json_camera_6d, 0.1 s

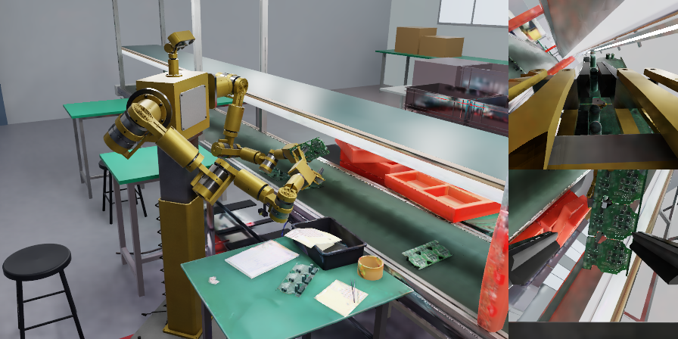R 236 -41 1850, 34 -33 88, -62 -78 -5, 90. L 249 -72 1916, 40 0 -92, -58 -78 -25, 9. Camera 853, 0 -94 -34
{"right": {"position": [0.236, -0.041, 1.850], "rotation": [-0.703, 0.528, 0.476, -0.622, -0.781, -0.052], "gripper": 0.090}, "left": {"position": [0.249, -0.072, 1.916], "rotation": [0.712, -0.630, 0.309, -0.577, -0.776, -0.253], "gripper": 0.009}}

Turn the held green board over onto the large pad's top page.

{"right": {"position": [0.223, -0.069, 1.852], "rotation": [-0.727, 0.408, 0.553, -0.593, -0.779, -0.205], "gripper": 0.091}, "left": {"position": [0.249, -0.072, 1.916], "rotation": [0.712, -0.631, 0.309, -0.578, -0.776, -0.253], "gripper": 0.000}}
